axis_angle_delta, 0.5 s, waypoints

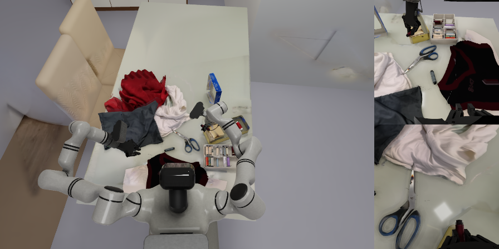R 470 -143 72, 24 10 -96, 82 -56 15, 14. L 291 214 162, 0 -57 -82, -100 0 0, 16. Camera -130 -32 1221, 47 -1 -88, -2 -100 0

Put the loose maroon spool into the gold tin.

right position: 1.2 -13.2 -0.3; rotation: 0.20 0.11 -0.97 26.2; gripper: 0.0
left position: 0.0 0.0 0.0; gripper: 1.6
